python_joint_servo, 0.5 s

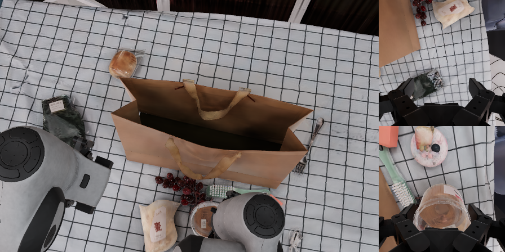R joints 30 -9 3 -167 30 163 63, 304 -63 99, 2 18 -98, -97 24 2, 82. L joints -4 -44 -3 -162 1 123 50, 327 223 281, 9 4 -100, -98 19 -8, 85. Camera 207 -17 1111, 30 5 -95, 17 -99 0
right.servo_j([0.515, -0.152, 0.054, -2.920, 0.529, 2.844, 1.102])
right.gripper.move(0.082)
left.servo_j([-0.064, -0.765, -0.048, -2.825, 0.018, 2.148, 0.869])
left.gripper.move(0.085)

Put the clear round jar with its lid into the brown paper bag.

right.servo_j([0.317, -0.495, 0.145, -2.865, 0.333, 2.423, 1.489])
right.gripper.move(0.042)
left.servo_j([-0.176, -0.833, -0.113, -3.022, 0.070, 2.386, 0.969])
